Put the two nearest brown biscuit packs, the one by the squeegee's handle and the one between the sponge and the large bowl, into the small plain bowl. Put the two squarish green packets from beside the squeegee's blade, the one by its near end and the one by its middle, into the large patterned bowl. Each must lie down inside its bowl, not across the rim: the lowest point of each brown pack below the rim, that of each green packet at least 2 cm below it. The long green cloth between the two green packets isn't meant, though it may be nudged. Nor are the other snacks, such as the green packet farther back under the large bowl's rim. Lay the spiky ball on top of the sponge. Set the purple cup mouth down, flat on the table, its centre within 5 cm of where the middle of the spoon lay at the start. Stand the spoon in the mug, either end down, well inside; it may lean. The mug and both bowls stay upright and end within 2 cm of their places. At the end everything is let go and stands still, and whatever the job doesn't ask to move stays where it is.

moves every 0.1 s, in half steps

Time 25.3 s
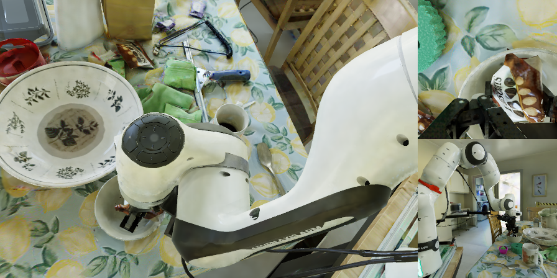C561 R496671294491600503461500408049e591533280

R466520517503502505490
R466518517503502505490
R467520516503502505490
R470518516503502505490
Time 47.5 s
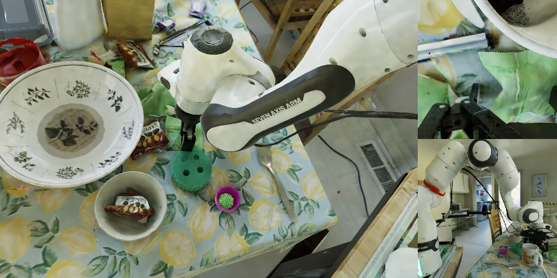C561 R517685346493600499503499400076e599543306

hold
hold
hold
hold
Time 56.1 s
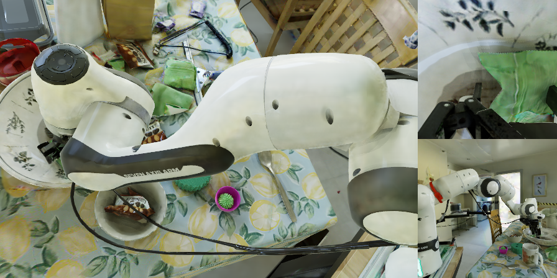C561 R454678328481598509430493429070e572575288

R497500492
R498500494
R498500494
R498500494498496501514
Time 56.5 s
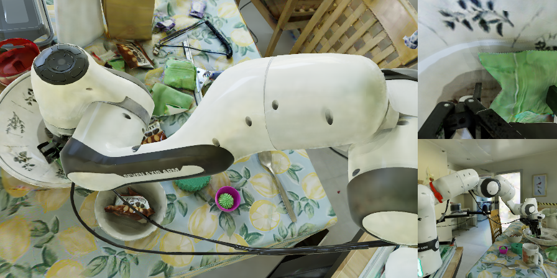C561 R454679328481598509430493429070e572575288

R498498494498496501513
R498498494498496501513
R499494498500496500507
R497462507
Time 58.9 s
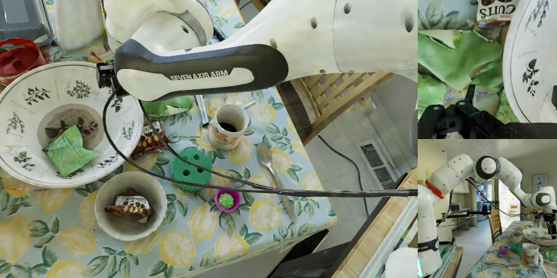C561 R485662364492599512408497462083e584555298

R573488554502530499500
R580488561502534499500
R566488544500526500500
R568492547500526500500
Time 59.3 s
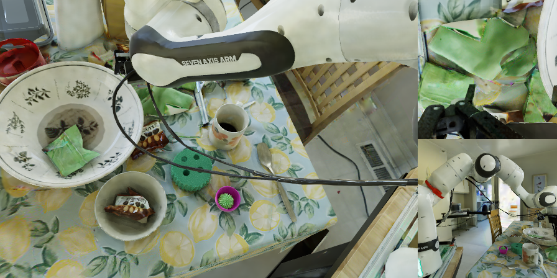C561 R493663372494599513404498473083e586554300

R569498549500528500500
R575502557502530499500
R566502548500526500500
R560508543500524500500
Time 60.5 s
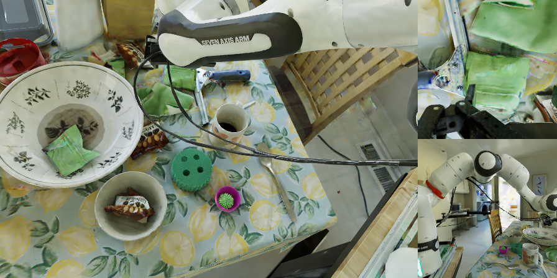C561 R509668386500599513400501492083e589555305

R519508523503512500500
R517506520503512500500
R512502516504510502500
R508500514502508503500
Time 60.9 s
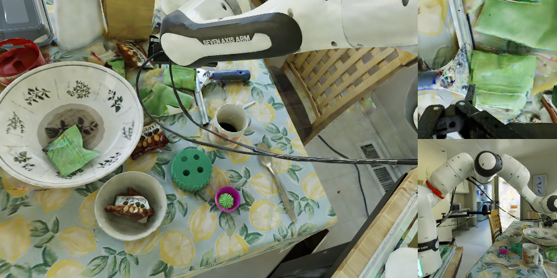C561 R510669387500599512400501494083e589556306

R505498514502508503500
R505498514502508503500
R505498514504508502500
R504498512504506502500
R503500508
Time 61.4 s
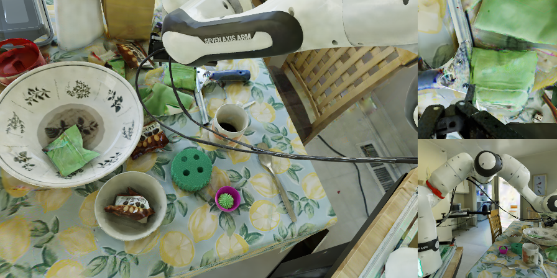C561 R511669389500599513400500497083e589556306

R502500503
hold
R503502498
R503502498
R503502498
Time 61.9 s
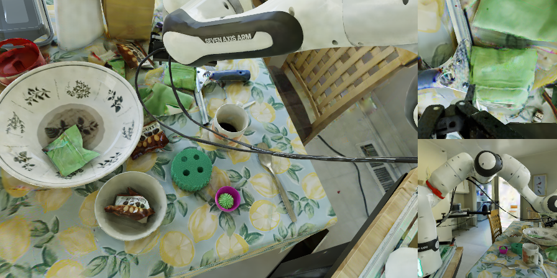C561 R511669389499599514400500498083e590556306

hold
hold
hold
hold
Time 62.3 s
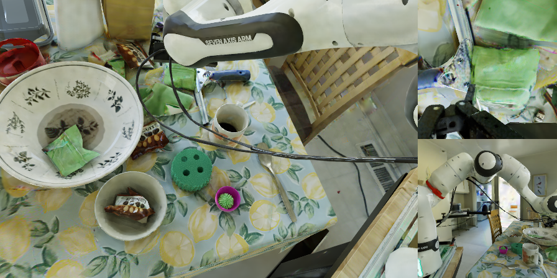C561 R511669389500599514400500497083e590556306

R500496497
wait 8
R502504499
R500510500
R500514500
R497518502
R495522503
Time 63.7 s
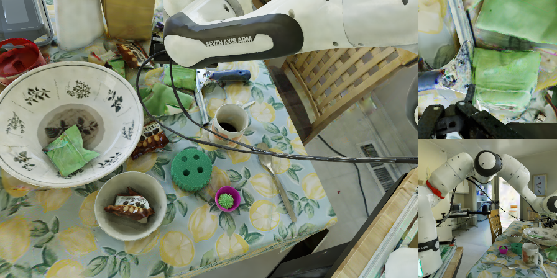C561 R511670389500599514400500497083e590555306

R493524505
R492528506
R493532507
R491532509
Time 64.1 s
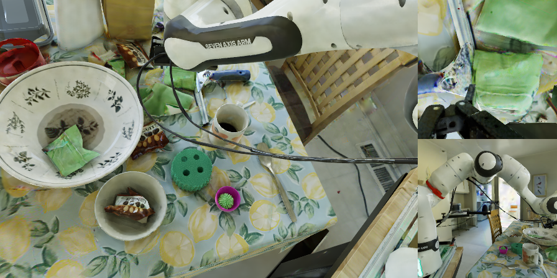C561 R512671388500599514400501497083e589556306

R491534509
R491534511
R491532511
R489532513
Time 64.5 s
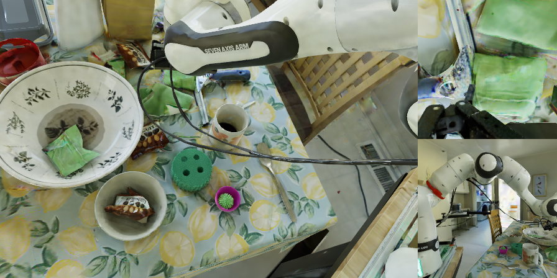C561 R512674388500599514400501497083e589557307

R489532515
R489530515
R487532517
R487532519
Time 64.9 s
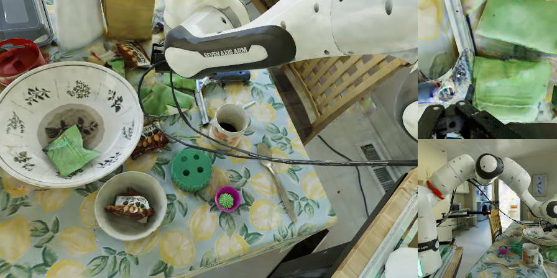C561 R512677388500599514400501497083e589558307

R487532519
R487532519
R487534519
R488532521
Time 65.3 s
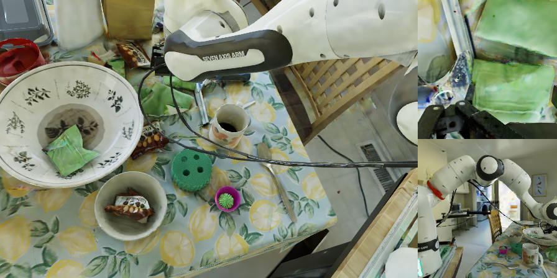C561 R512679388501599514400501497083e588560307

R488526521
R488522521
R488518521
R488516521
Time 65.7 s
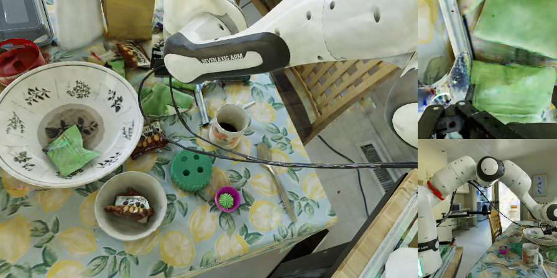C561 R512680388500599514400501497083e588561308

R488514521500500503460
R490516520500500503460
R490514517500500503460
R489508513498500501460
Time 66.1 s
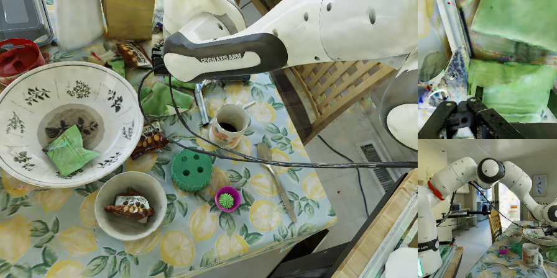C561 R511681390500599514400500497066e588563308

R492508506498500501460
R493508500497498500460
R494508499497498500460
R496508498
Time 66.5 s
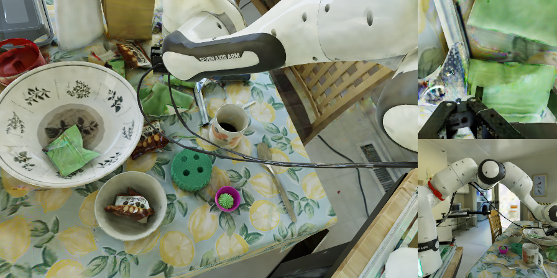C561 R511681391500599515400500497067e588564309

R497508495
R498506494
R498506494
R498506494
R498506494
R498506494
R498506494
R498506494
R498506494
R498506494
R498506494
R498482494
R498458494
R488420484497494500490
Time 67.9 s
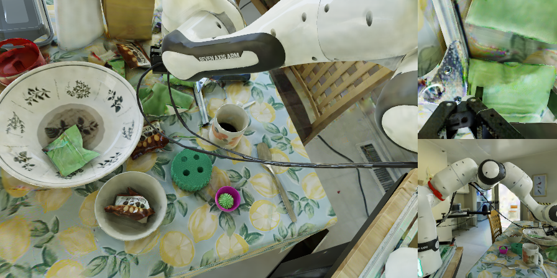C561 R510681392499599515400500497067e588564309

R480386472497488500490
R456364445498476501490
R439354421498466501490
R435384406497456500490
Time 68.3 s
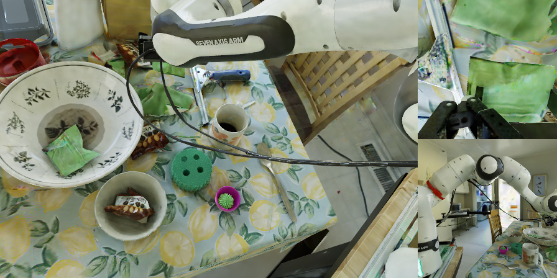C561 R501666387495599515401496488067e588558306

R440418403499452498490
R463450421499458498490
R468472427500460497490
R467480430500458497490
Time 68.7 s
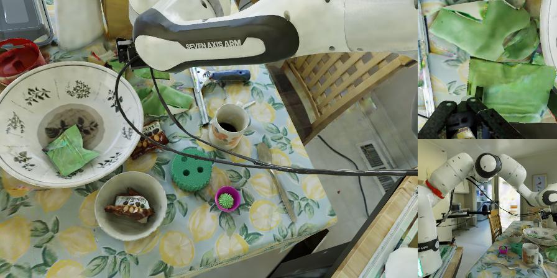C561 R491660376491599513405495470067e587555302

R461478432502458499490
R451478427503456500490
R443480427502454503490
R449480438503458505490
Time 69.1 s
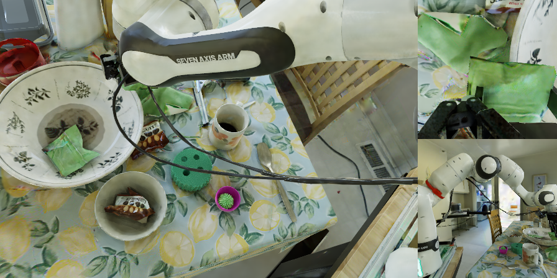C561 R483659366488599510412494453067e585555300

R445484441505458504490
R441490441505460504490
R432494436505458504490
R441496451505466504490
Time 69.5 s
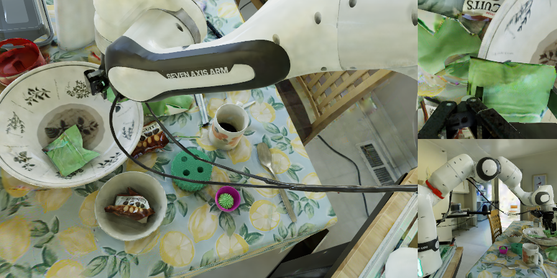C561 R475659357484598508422493438067e584556298

R441512456505470504490
R442526460505472504490
R448530466505476504490
R453538472505482504490
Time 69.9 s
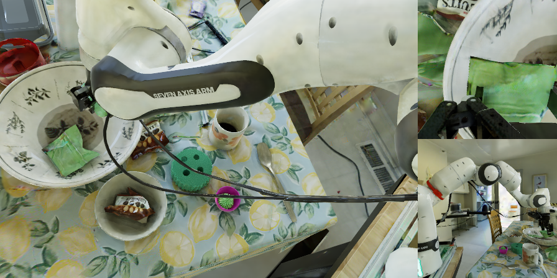C561 R469664350483598507428492431066e581561297

R459538477505486504490
R466534483504490502490
R469528488504490502490
R471520491504492502490
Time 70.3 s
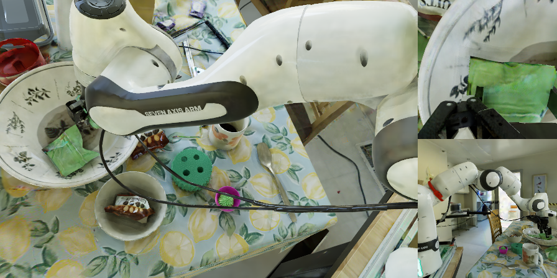C561 R465671347482598506430492429066e578567297

R477506495504492502490
R480502497504492502490
R483502497504492502490
R488504497506492501490
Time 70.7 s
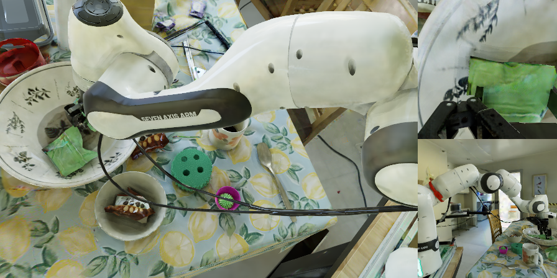C561 R464674347482598506430492429066e577570297

R488506497506492501490
R487508495506492501490
R487504495504494502490
R488498497504494502490
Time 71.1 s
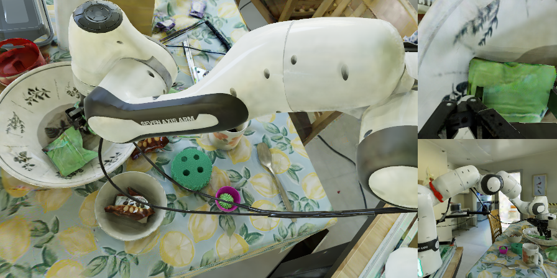C561 R464676347482598506430492429066e577572297

R489492498504494502490
R489492498504494502490
R490492497504494502490
R490492497504494502490
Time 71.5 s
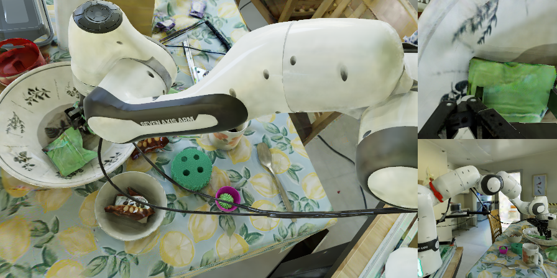C561 R464676347482598506430492429066e577572296

R490492497504494502490
R494492499504496499490
R498494501
R501496502
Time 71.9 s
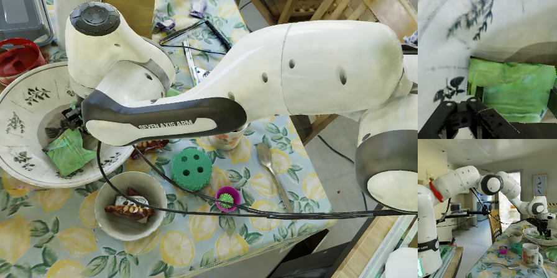C561 R462675346481598508432492427066e576572296

R504498502
R504498502
R504498502
hold
